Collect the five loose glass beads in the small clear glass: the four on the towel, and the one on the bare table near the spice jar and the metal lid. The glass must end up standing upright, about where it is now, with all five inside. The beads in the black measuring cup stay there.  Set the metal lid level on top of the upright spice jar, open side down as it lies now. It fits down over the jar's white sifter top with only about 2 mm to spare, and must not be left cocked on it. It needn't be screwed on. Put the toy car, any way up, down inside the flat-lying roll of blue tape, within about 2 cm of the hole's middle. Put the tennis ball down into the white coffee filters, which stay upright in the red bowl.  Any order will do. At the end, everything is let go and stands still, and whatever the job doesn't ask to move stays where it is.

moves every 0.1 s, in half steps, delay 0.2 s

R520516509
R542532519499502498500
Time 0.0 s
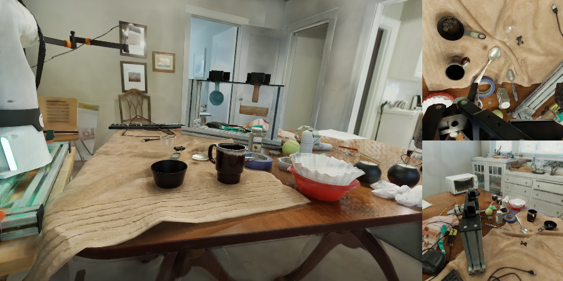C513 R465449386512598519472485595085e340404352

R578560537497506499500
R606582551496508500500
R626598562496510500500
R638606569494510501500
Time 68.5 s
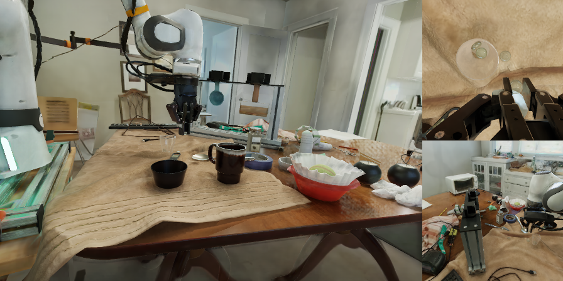C513 R477537416499600500566501575016e400392380

R477492497
R499486503
R508484505
R509484506
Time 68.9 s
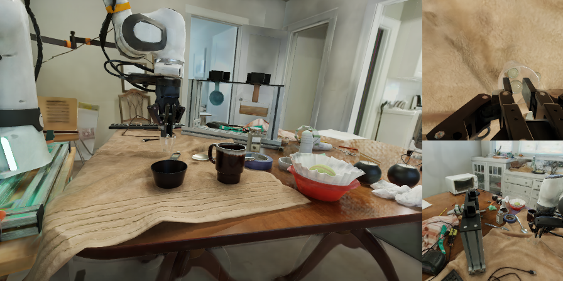C513 R466538413498600500562502578016e394391375

R509484506
R508484505
R505488504
R503492501
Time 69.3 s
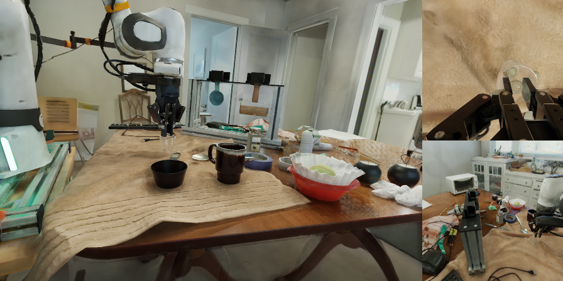C513 R467538413499600500562501578016e393391374

hold
hold
R498502497
R496502498
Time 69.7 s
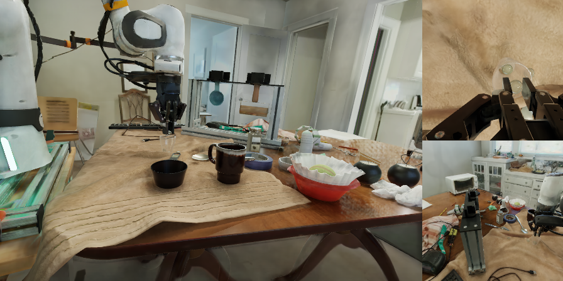C513 R468536414501600500563499578016e392390373

hold
hold
hold
hold
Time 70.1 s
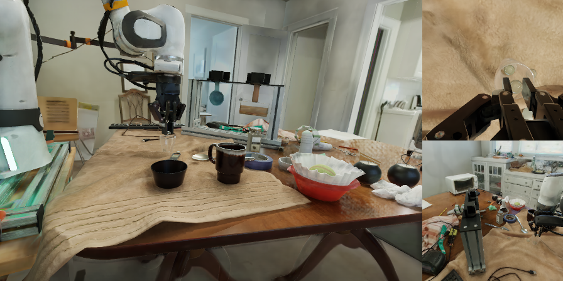C513 R467536413500600500563500578016e392390373

hold
R503508501
R501516502
R501522502
R501528502
R504528502
R505526504
R507520503502500499514
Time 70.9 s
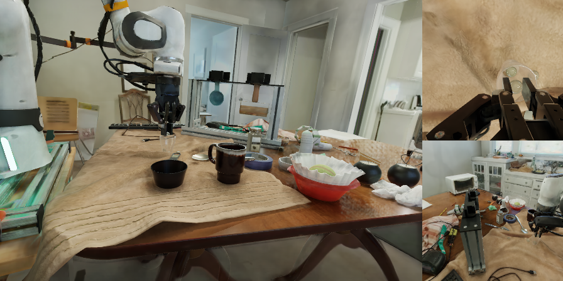C513 R466537413499600499563501578016e393390374

R508516505
R508514505
R508512505503500498496
R508508505503500498489
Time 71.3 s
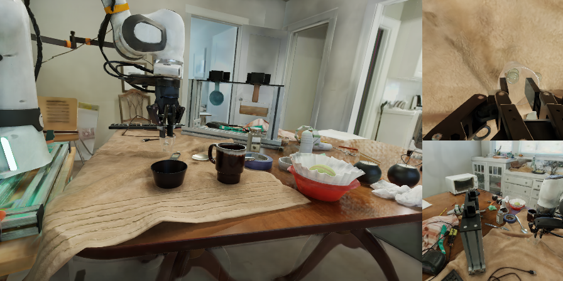C513 R466539413499600499563502578027e394391375

R505504504503500498491
R504494502
R501480502
R506458506
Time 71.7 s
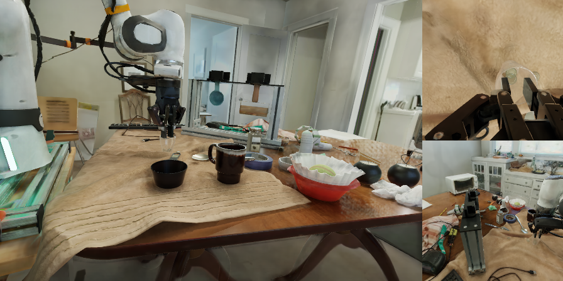C513 R467539413500600499563501578019e395391375

R511436510
R536444537500488500517
R560460560500478500517
R580498582498468501513
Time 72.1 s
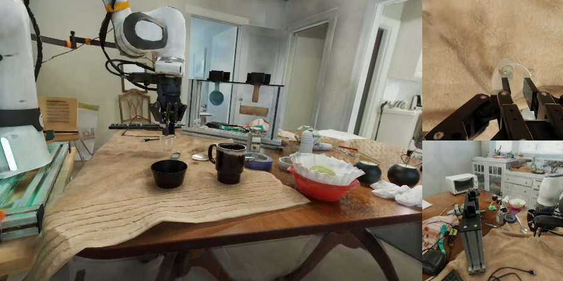C513 R468536414500600500563500578021e394391375

R593534596498462504505
R601566600496458505500
R608584605494456506500
R604592598496462505500
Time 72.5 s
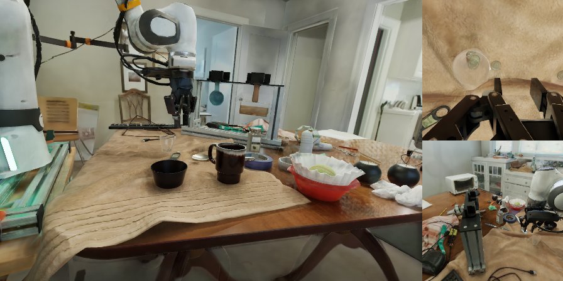C513 R478532425502600502552497585036e398392380

R600594591498466504500
R576586568499478503500
R557578547499486503500
R534560526501492502500
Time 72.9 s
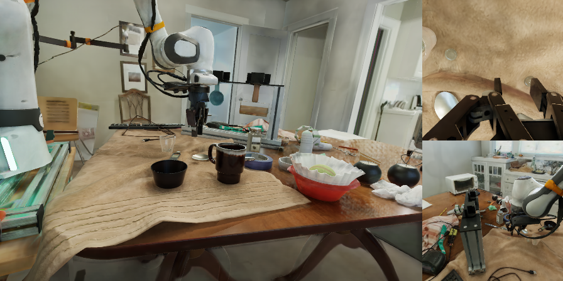C513 R491543438500600500536500593036e412399395

R521542515
R513528511
R510518508
R508512509
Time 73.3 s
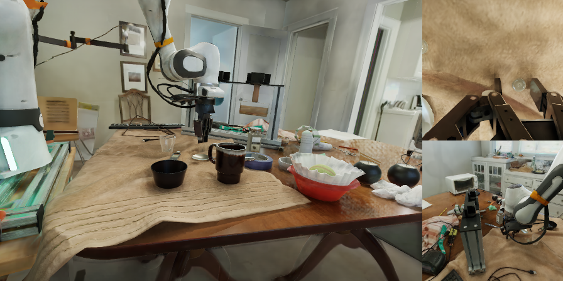C513 R495552441500600498533502594036e420406403

R507510508
R505510509
R505510509
R505508509
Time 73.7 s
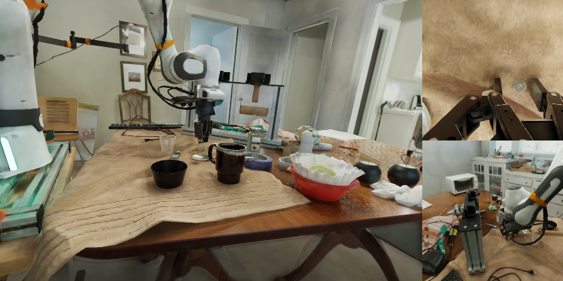C513 R496553442500600498533502594036e421407403

R505508509
R507506508
R507506508
R506504506
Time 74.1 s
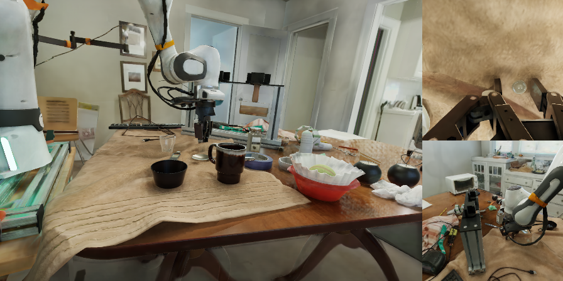C513 R496553442500600498533501594036e421407403

R504504502
hold
hold
hold
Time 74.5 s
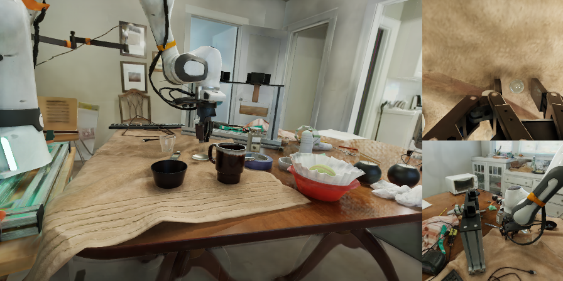C513 R497554442500600500532500595036e422408403

hold
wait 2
R500500500500500500464
R500502500500500500464
R499502498500500500467
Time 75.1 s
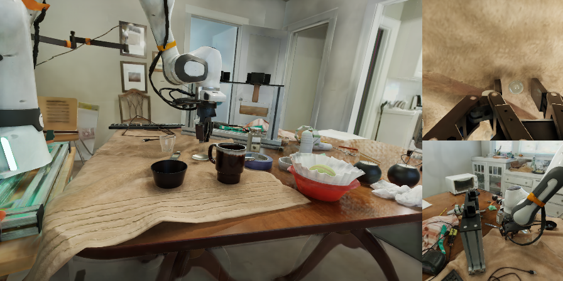C513 R497554443500600500532500595034e422408403

R496504498498500501476
R496502498498500501483
R496498498498500501483
R495478496498500501483
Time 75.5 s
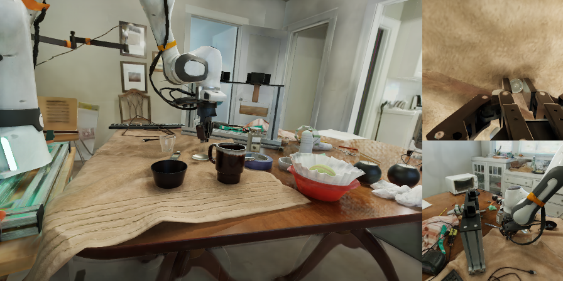C513 R497554443500600500532500595017e422407403

R492458495
R474428476498496501490
R452400456498492501490
R420394422498474501490
R392396395497458499490
R368410374498448501490
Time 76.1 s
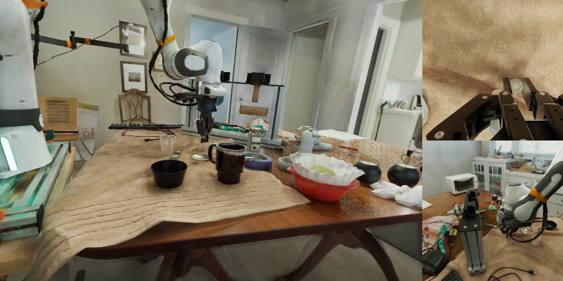C513 R496548442500600501530499595017e419404399

R354420367498444501490
R358438373498448501490
R368452383500454500490
R396482413500468500490
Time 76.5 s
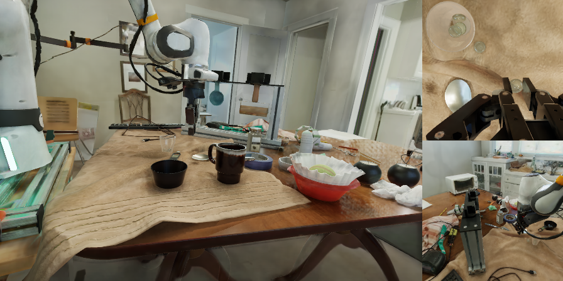C513 R483537427500600500506500600017e406395386

R422508437500482500490
R451514462502490499490
R472510477
R486502485
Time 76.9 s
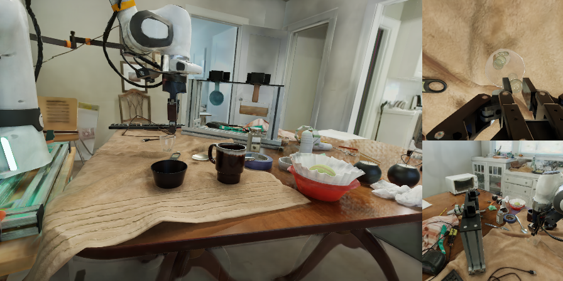C513 R470535416499600500491500600017e394391376

R493496488
R494494490
R494494490
R494494490
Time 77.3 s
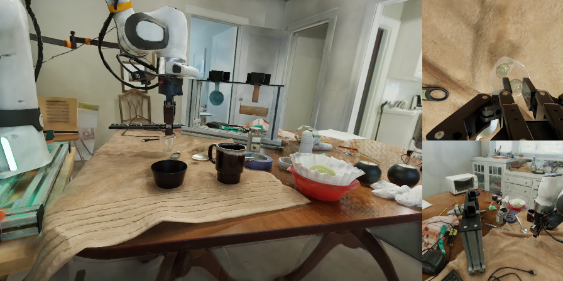C513 R468537415499600500489500599017e394391375

R494494494
R495494499
R496496500
hold
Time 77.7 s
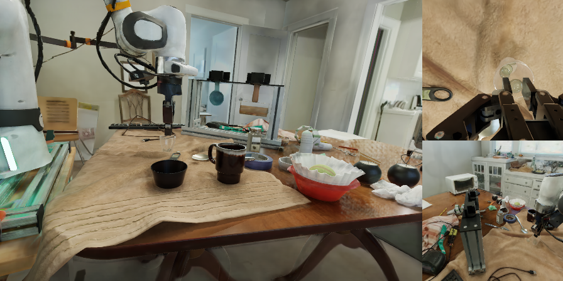C513 R468537413499600500489500599017e393390374

hold
hold
hold
R502502503
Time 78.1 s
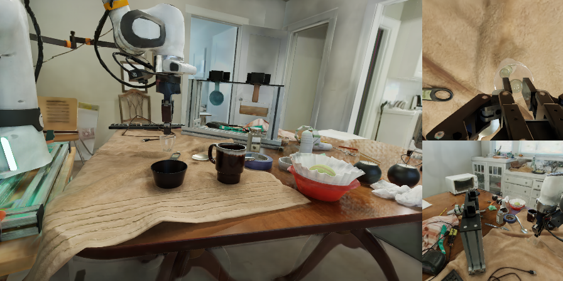C513 R467536413500600500488500599017e392390373

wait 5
R503510501
R504520500
R504524500
R502528499
R501524502
R501520502
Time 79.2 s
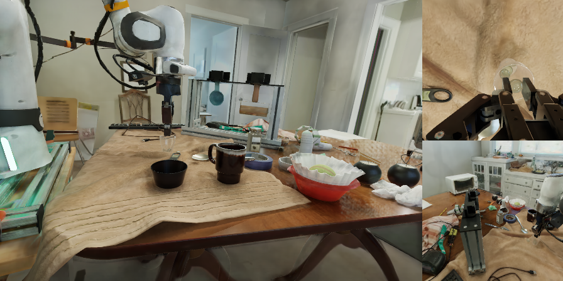C513 R467537413500600500488500599017e393390374

R501514502500502500514
R501510502
R501506502
R499504503501502502496
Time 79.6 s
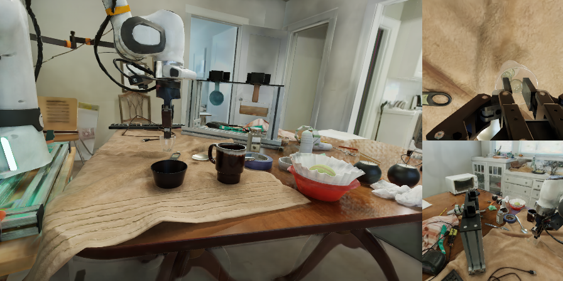C513 R467540413500600500488500599020e395391376

R495504499499502503490
R495502499499502503491
R496488500
R497478502
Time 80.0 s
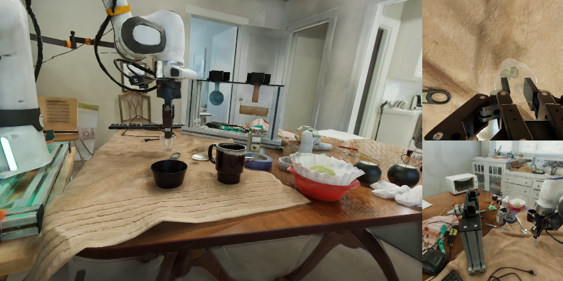C513 R468540413501600500488500599020e395391376

R507466508499500503510
R515454514499496503510
R523460519498480508507
R524470520497466514500
R528486523493452519500
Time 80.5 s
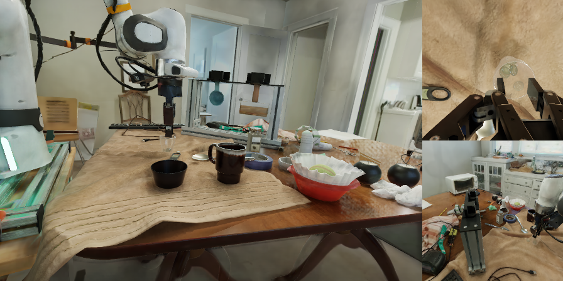C513 R469537414500600500488500599030e395391376

R533500524492446521500
R537512527493444523500
R541520529493446523500
R537522527494456520500
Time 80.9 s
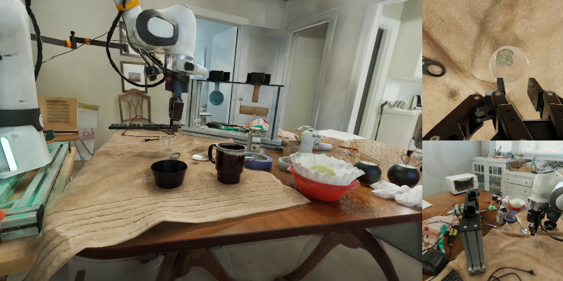C513 R472534417494600496467502594030e397391378

R533520524494464518500
R521512520497476514500
R512506516499486510500
R506500513501492506500
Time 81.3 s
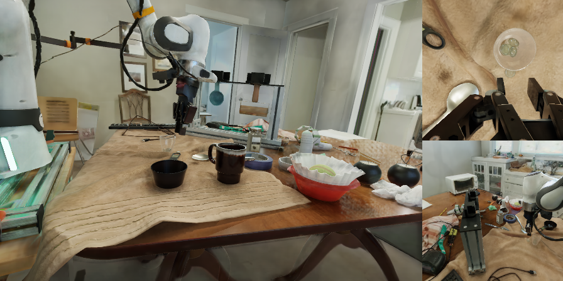C513 R477537419488599491448502585030e404394384

R500496512501496506500
R499494510503496505500
R497494511503496505500
R499496510
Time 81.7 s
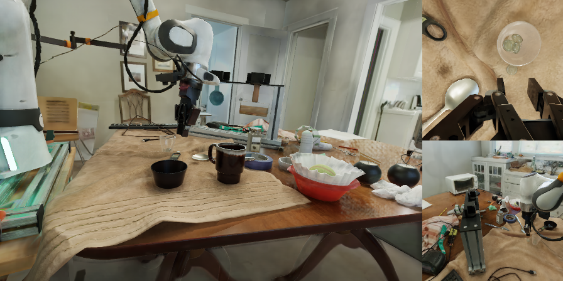C513 R478538420487599489445502583030e406395386

R499498505
hold
hold
R502502496
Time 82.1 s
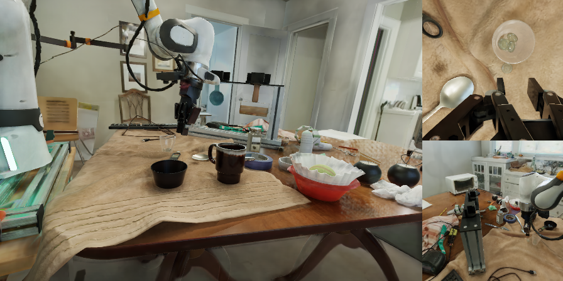C513 R477537421486598490443500582030e406395386

R502502496
hold
hold
hold
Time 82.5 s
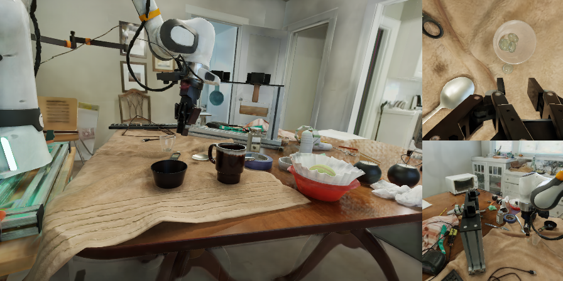C513 R478538421485598490443500582030e406395387

hold
R499514498
R498528497
R495548496
R497562495
R494568494
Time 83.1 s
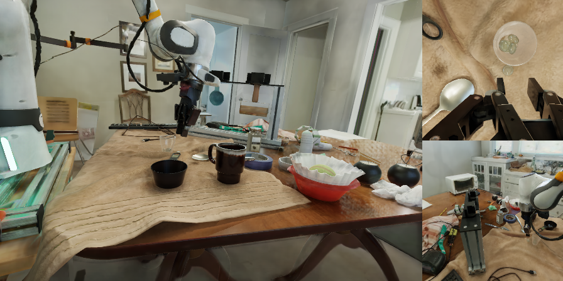C513 R477539420485598490444499583030e407395387

R492568491
R490556492
R490544492
R491530494
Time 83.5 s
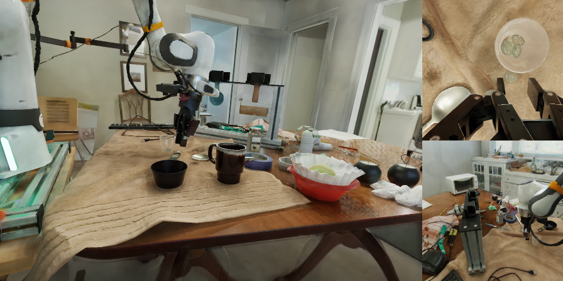C513 R477548420484598490444500583030e412398391

R491520494
R492514495
R492510495
R493508497
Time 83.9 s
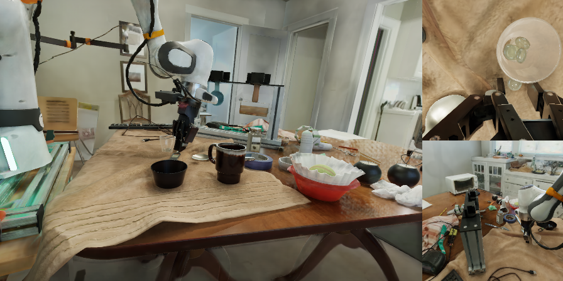C513 R476553419484598489444500583030e415400394

R495506496
R495504496
R495504496
R495502496
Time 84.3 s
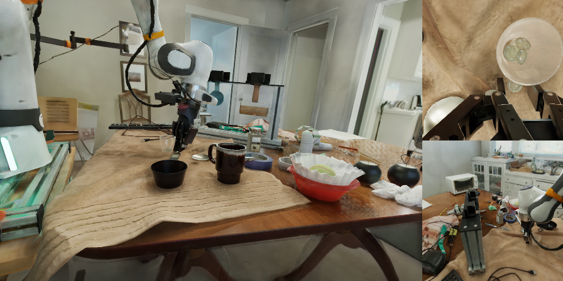C513 R476553419484598489444500583030e415400394

R493502497
R493500497
R495500499
R495500499
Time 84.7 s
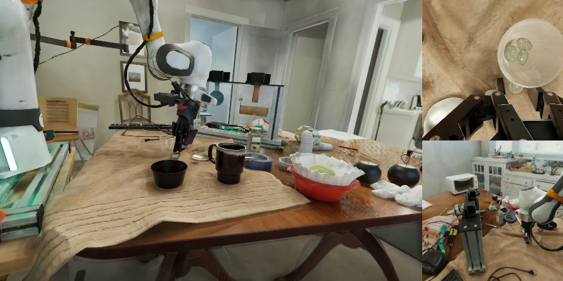C513 R476554419485598490444500583030e415400394

R495500499
R495498499
R495498499
R495498499
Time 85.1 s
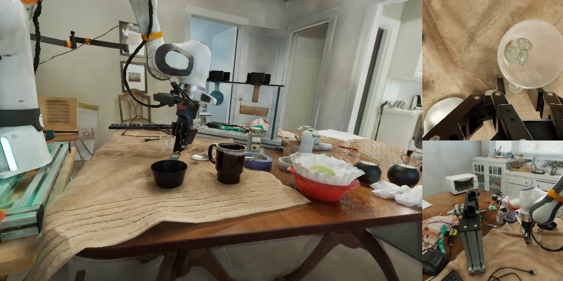C513 R476554419486599490444500583030e415400394

R496498498
hold
hold
hold
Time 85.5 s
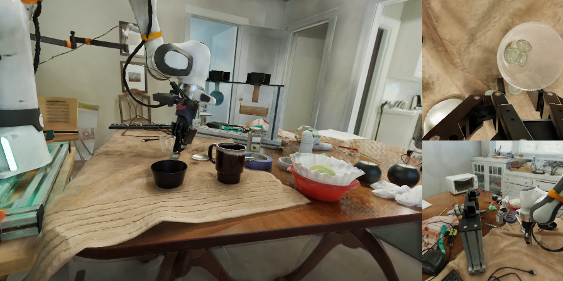C513 R475554419486599490444500583030e415400393

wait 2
R500500500498500501470
R500502500498500501470
R500504500498500501473
R500504500498500501482
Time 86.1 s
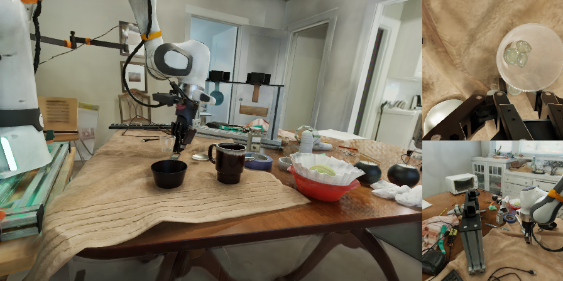C513 R475554419486599491444500583022e415400393

R500502500498500501483
R501498502498500501483
R505474504
R508452505
R514402508
R520358509
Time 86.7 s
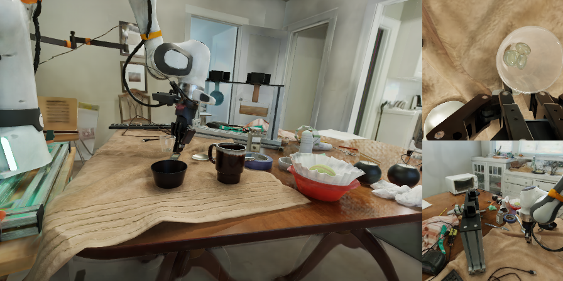C513 R474553419485598490444499583017e414399392

R494370490507506481490
R465396465517514466490
R445452452516514469490
R436494452515512475490
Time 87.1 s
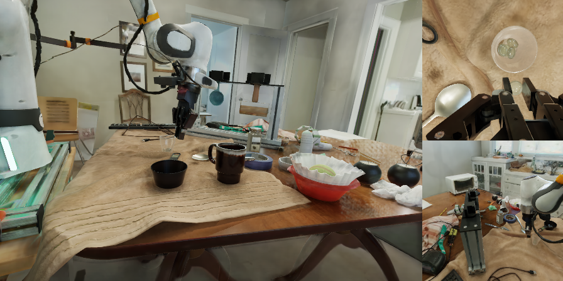C513 R475539420487599492443499582017e406395385

R455504469510508482490
R482502485506506487490
R502496496502504492490
R514490501502504492490
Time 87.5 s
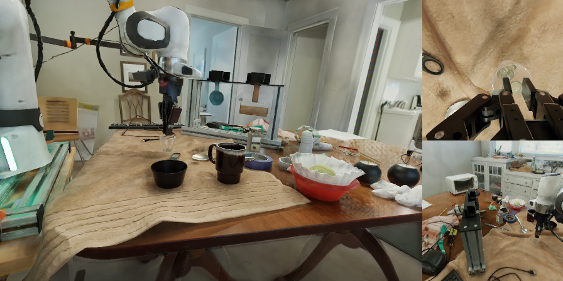C513 R466537413496600499447499584017e394391375

R519490500500504493490
R519490500500504493490
R514492501501504495490
R510494501
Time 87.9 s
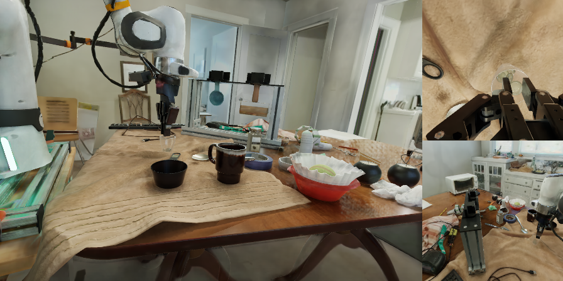C513 R466537413498600500447499585017e393390374

R504496502
hold
hold
R497502502
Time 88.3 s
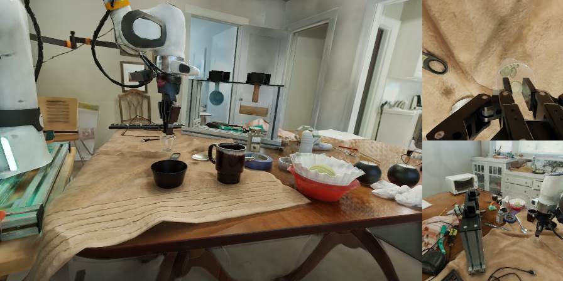C513 R467536413500600500449500586017e392390373

hold
hold
hold
hold
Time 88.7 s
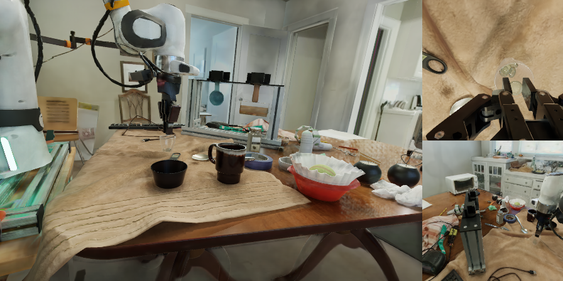C513 R467536413500600500448500586017e392390373

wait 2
R501508502
R501516502
R501522502
R501528502
R503526501
R504524502
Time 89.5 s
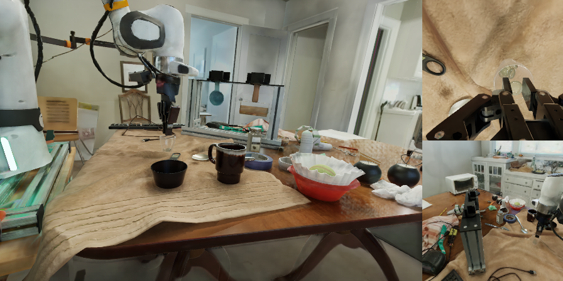C513 R467537413501600500448500586017e393390374

R504518502498500501514
R504514502
R504512502
R504510502499500503496
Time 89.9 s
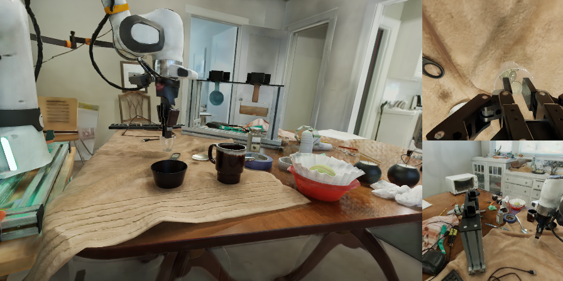C513 R467539413501600500448500585020e394391375

R504506502499500503489
R504502502499500503490
R504488502
R507476503
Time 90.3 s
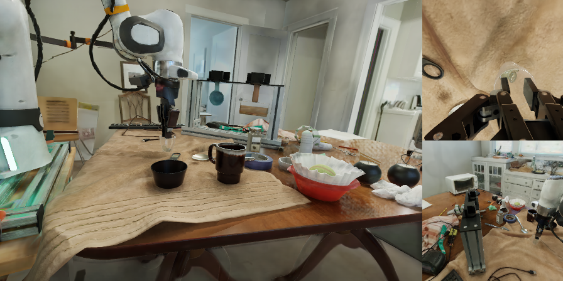C513 R467540413501600500448500585020e394391375

R505454504
R502432503
R493398500499500503540
R486370497498500501540
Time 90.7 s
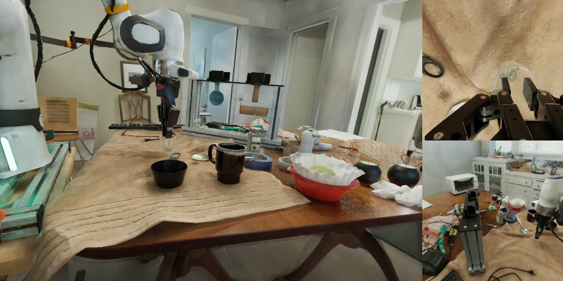C513 R467538413500600500448500585019e393391374

R478360495500500500540
R471358492499500498540
R474380488499500498540
R476404484498500497537
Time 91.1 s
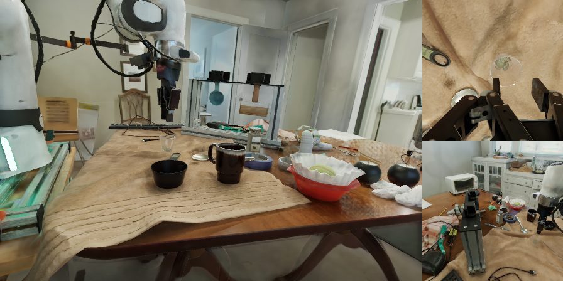C513 R466524414499600501448499585043e383390366

R485438483496502498529
R492464484495502499521
R495482484494500501512
R496490486494500501500
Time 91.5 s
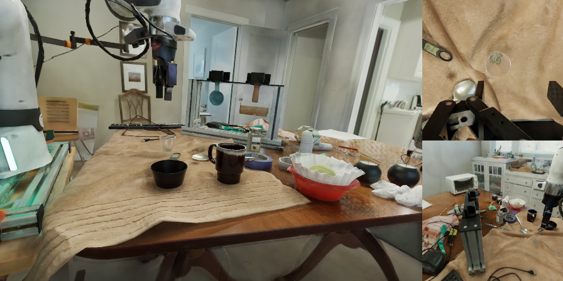C513 R463511414500600502448498585076e371392357

R499492487494500501500
R499492487
R501490490
R503490493
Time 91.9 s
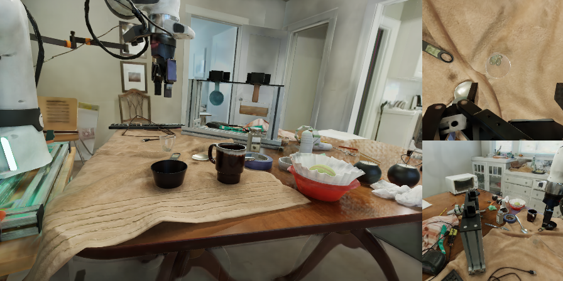C513 R462511414499600501448498585085e370392356

R503490498
R502494499
hold
hold
